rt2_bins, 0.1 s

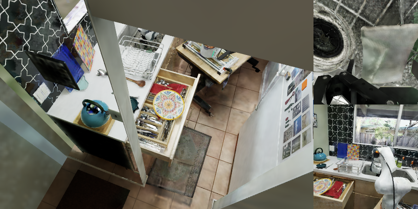R 369 -542 44, 11 -16 -98, 51 86 -8, 88. Camera 1392 833 1693, -34 -39 -86, -75 66 -1

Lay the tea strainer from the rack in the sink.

0 128 128 128 128 128 128 0
